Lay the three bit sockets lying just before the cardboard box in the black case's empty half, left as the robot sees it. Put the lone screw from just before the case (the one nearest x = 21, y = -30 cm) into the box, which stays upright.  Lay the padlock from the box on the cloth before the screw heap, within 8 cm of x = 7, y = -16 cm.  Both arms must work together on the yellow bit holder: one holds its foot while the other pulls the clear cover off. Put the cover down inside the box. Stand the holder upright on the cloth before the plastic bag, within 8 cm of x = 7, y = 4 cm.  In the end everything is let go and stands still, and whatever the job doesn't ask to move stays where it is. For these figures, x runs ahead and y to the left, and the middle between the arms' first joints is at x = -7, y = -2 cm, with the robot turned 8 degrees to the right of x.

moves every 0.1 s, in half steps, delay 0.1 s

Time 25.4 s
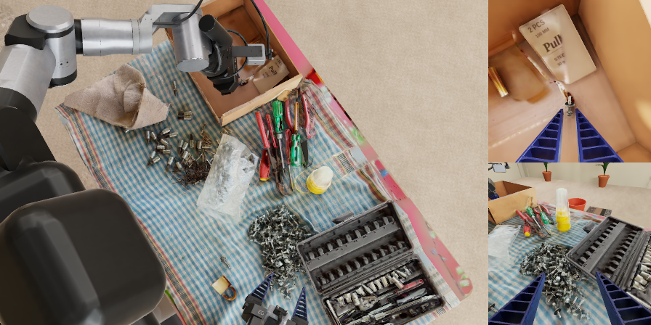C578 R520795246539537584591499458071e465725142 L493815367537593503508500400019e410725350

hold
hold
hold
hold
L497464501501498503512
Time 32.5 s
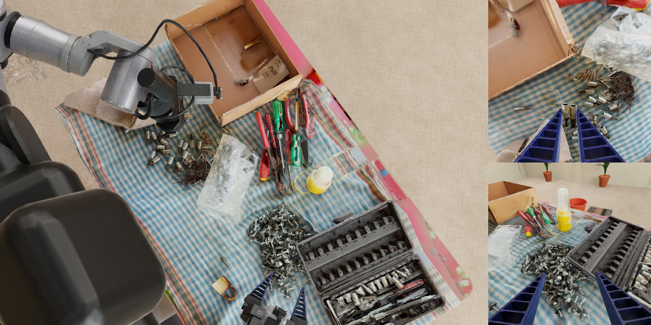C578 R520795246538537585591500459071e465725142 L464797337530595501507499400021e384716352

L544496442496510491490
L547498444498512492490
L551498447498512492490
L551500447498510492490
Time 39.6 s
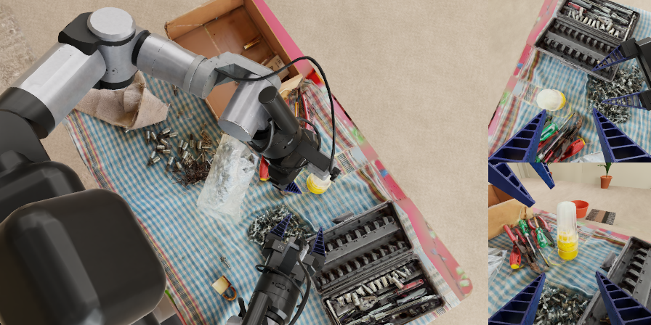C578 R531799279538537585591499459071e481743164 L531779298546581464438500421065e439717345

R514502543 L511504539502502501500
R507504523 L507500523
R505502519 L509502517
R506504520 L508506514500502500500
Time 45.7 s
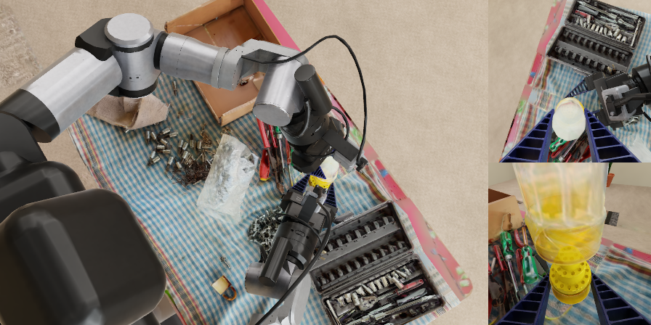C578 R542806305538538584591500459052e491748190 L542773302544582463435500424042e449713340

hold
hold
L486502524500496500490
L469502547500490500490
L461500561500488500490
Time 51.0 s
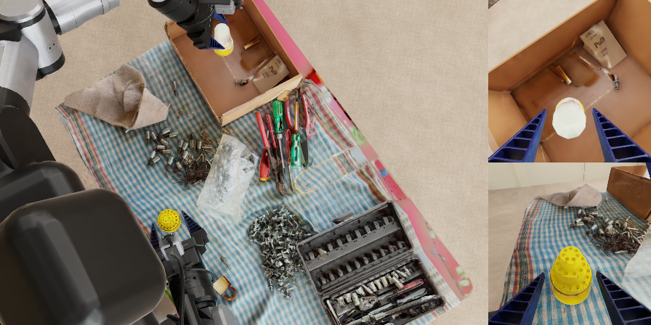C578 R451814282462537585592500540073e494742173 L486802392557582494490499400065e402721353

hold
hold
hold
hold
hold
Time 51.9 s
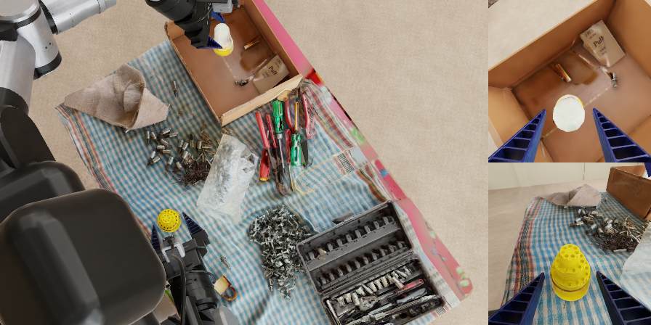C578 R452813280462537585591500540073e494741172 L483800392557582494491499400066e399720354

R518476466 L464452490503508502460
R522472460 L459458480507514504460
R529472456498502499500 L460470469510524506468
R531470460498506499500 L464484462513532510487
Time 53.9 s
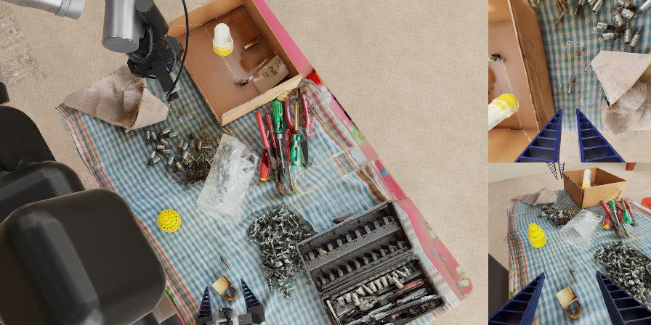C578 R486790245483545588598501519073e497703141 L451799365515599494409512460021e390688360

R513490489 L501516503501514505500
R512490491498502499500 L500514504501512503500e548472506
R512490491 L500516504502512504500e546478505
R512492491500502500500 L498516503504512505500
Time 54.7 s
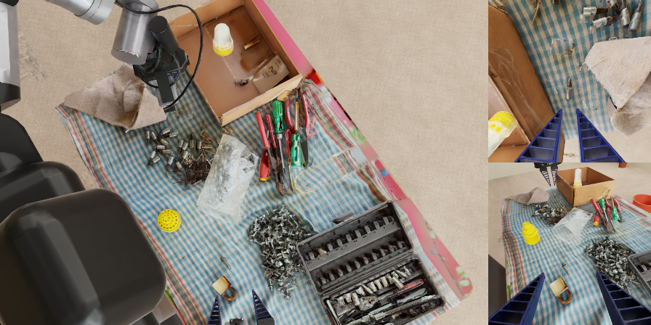C578 R492786240487547588599500515073e496696139 L452806365509600498403508477021e405683362

R510494495500502500500 L501510503502508504500
R508496495 L501506503
hold
hold
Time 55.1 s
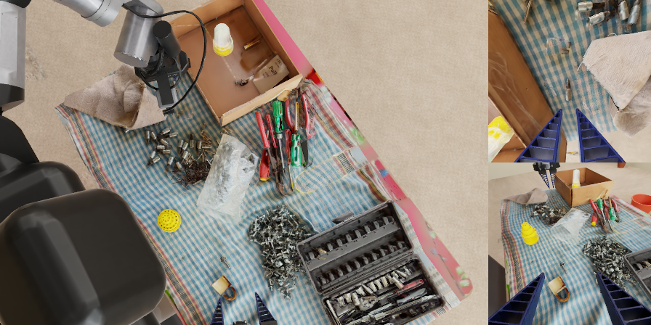C578 R493785239487547588599500514073e496695139 L452808365507600499402507481021e410683362

hold
hold
L502522501
L506542501
L500544500
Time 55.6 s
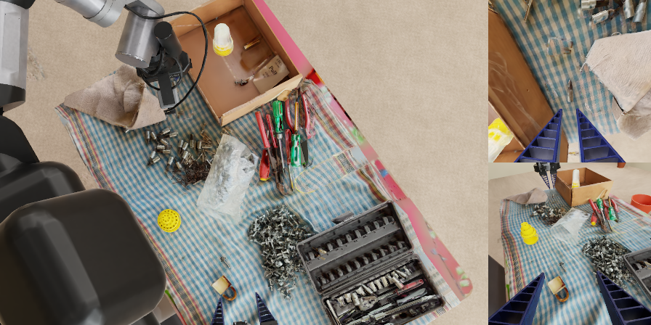C578 R493785239488547588599500514073e496695139 L453810365507600499402507481021e411684362

L497534501e503532499
L497530501e497530501
L500530500
L503518499498500499479
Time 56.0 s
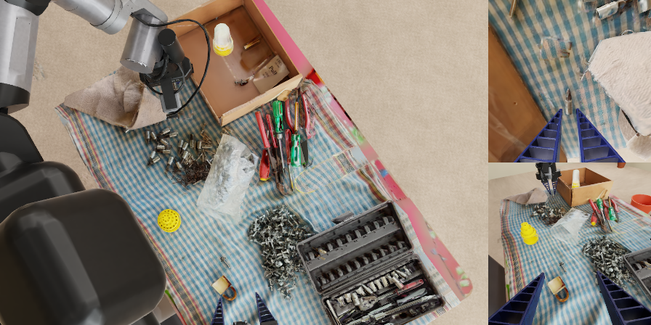C578 R493785239488547588599500514073e496694139 L453817365507600499402507481021e413690362

L497506501500500500479
L500502500500502500490e497504501
L500502500500502500490
L498502499500500500490
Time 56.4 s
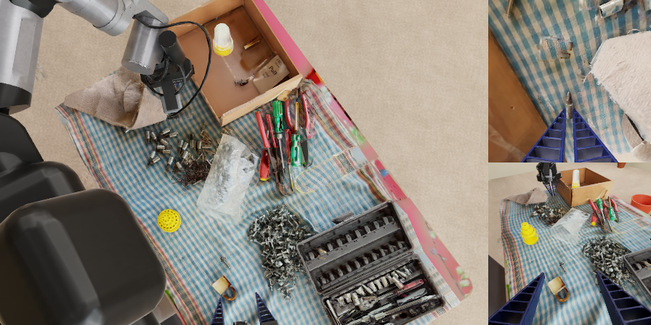C578 R493785239488547588599500514073e496694139 L453819366507600499402507481011e414690362

L496462500
L493420500
L497400501
L497404493
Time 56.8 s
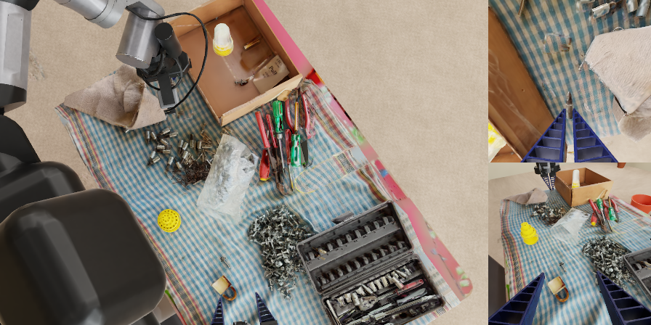C578 R493785239488547588599500514073e496694139 L452808367507600500402507481011e410684362

L499444495
L500482496
hold
hold
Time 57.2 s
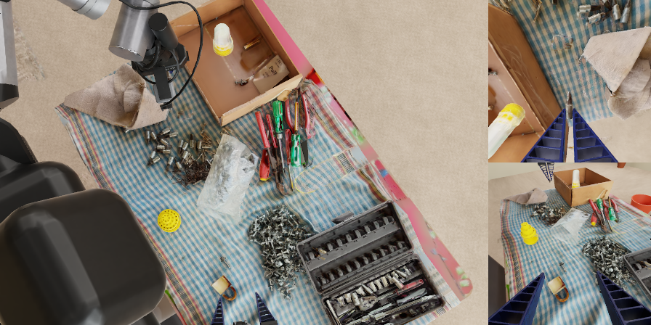C578 R493785239488547588599500514073e496694139 L452799366508600501402508481011e405677362

hold
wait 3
L516496477497494498490
L532494454491488495490
L547492442489490491490
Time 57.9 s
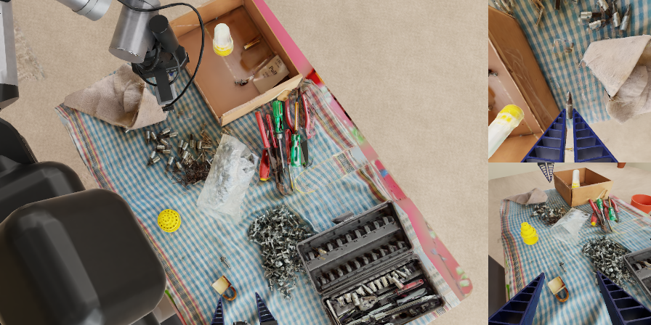C578 R493785239488547588599500514073e496694139 L453799363508600499403507477011e406677362

L547492442489488491490e498522503
L548494443491488492490e498530503
L546496443490486494490
L548498443488488493490
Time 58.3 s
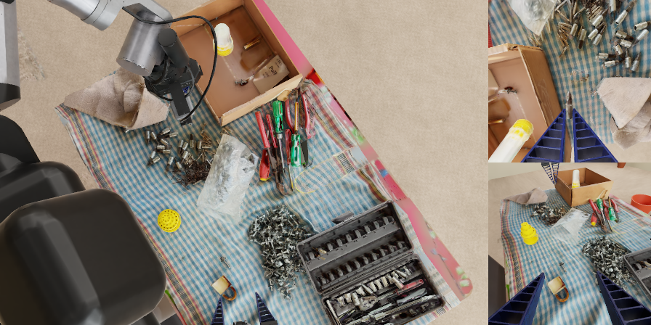C578 R493785239488547588599500514073e496694139 L462797352514599493406511467011e407681362

L549500446489488491490
L549502446491486492490e516532500
L549502446490488494490e516534500
L550500444488488493490
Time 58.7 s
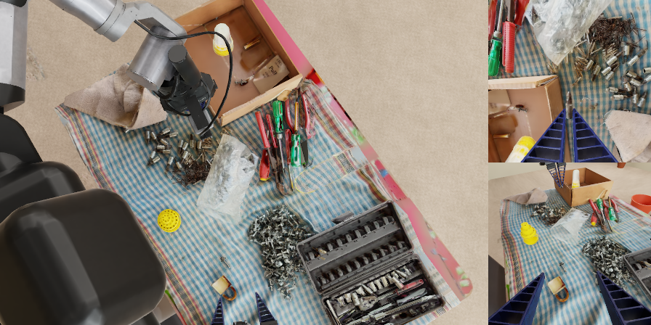C578 R493785239488547588599500514073e496694139 L472797341520597488410512457011e411685362

L550500448491486492490
L552500449491486492490
L549500446488488493490
L552500449491488492490
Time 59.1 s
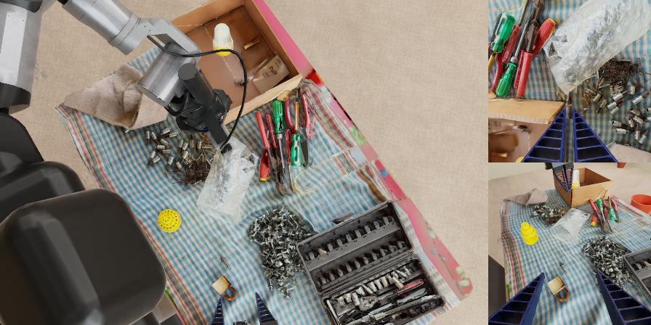C578 R493785239488547588599500514073e496694139 L481797330526595482416513447011e417690361

L550502451491486492490
L550502448491486492490e522538490
L550502451491486492490e521540489
L550500448488486493490
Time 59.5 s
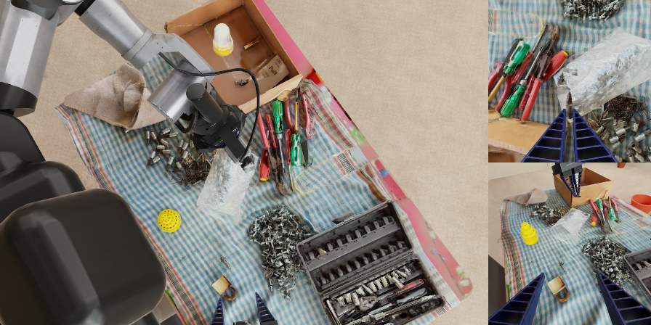C578 R493785239488547588599500514073e496694139 L491797319532592479422513438011e422695360

L552500449490486494490
L552500449491486492490
L550500448491488492490
L549502450490488494490
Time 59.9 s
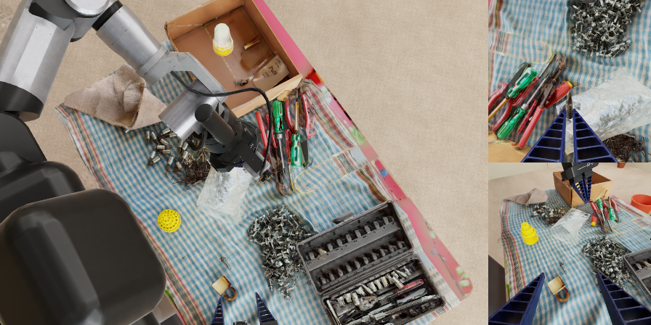C578 R493785239488547588599500514073e496694139 L501797309539589476430512430011e428702357

L550500451488486493490
L550500451489484491490e517548475
L549502450491486492490e516552473
L548502447490486494490
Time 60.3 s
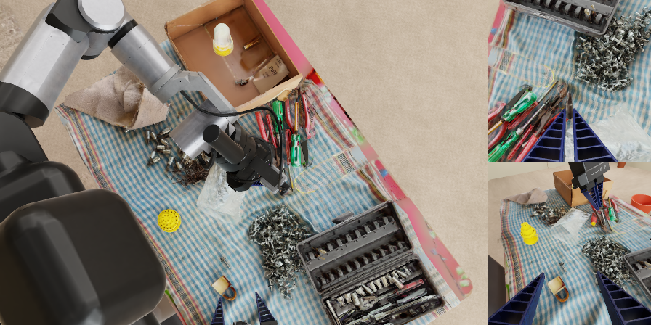C578 R493785239488547588599500514073e496694139 L511798298546585474437510423011e433710352

L550500451490486494490
L550500451490486494490
L550502451490484494490
L550502451488484493490
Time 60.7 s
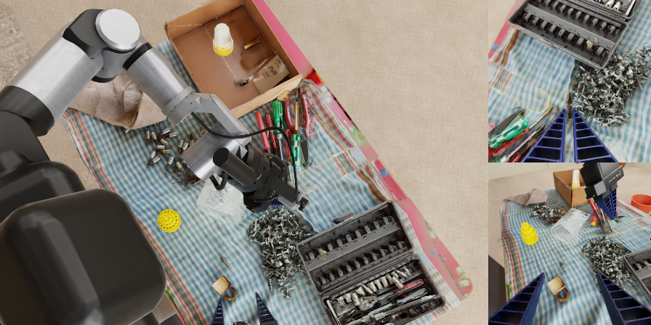C578 R493785239488547588599500514073e496694139 L521798288552581473446507416011e438718345

L548500452489486491490
L549504453491486492490
L549508453490484494490e516548447
L553516459491488495490e518542443
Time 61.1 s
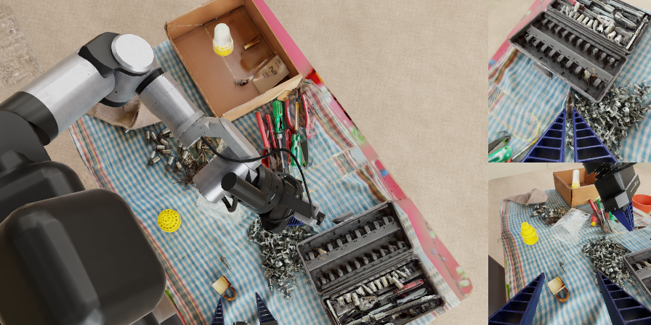C578 R493785239488547588599500514073e496694139 L531798277560575472455503411011e443725337

L553526466494492499490
L551532477
L545532483
L531528491
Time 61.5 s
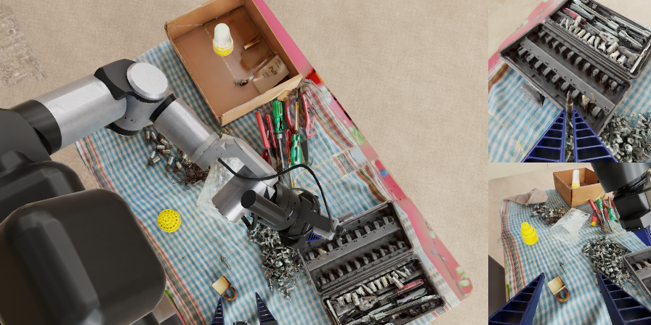C578 R493785239488547588599500514073e496694139 L541803270562574472458501409011e448730326

L525524494
L522524495
L517520494
L514516497
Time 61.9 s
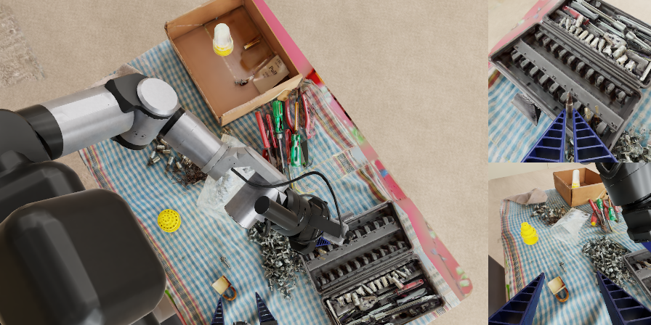C578 R493785239488547588599500514073e496694139 L546808268562574473459501409011e452731320

L511512497
L507512500
L503512502
L502512501
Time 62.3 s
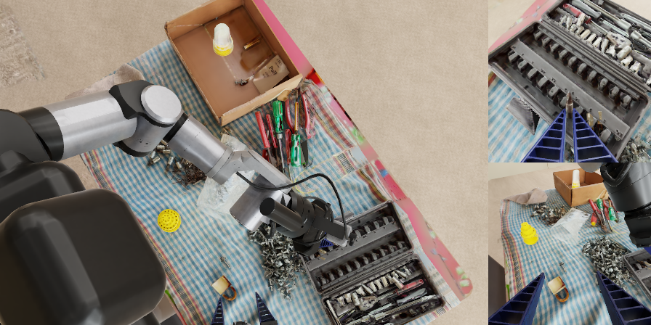C578 R493785239488547588599500514073e496694139 L548810268562574473459501409011e453731317

L501514498
L499514497
L498510499500498500514
L497506501500498500511
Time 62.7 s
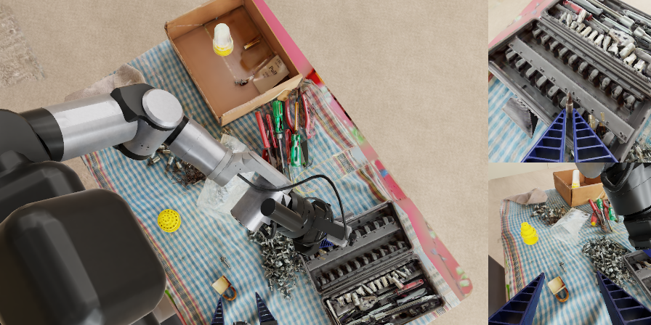C578 R493785239488547588599500514073e496694139 L548812268562574473459501409012e453731315

L498502499500500500508e505492503
Le507490504
hold
hold
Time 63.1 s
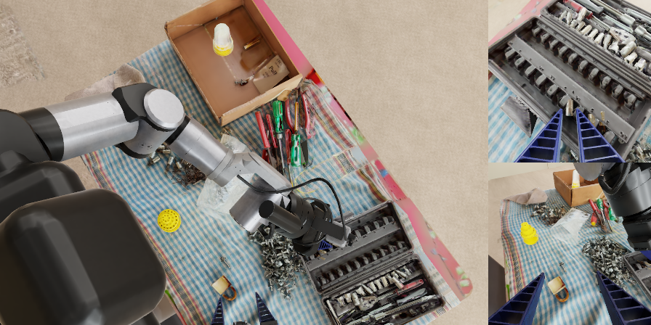C578 R493785239488547588599500514073e496694139 L548812268562574473459501409021e454731315

hold
hold
hold
L488470504
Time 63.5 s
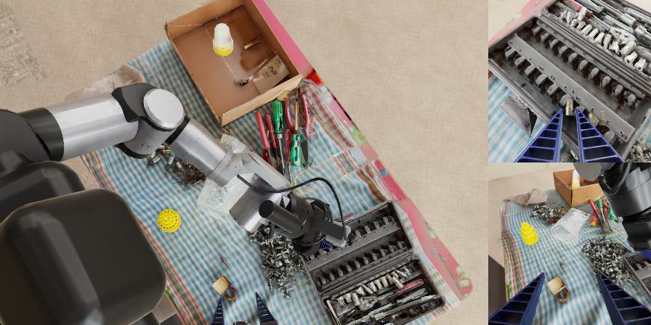C578 R493785239488547588599500514073e496694139 L548813268562574473459501409021e454730316

L476442509497500501500
L470422510
L467418508
L472422509
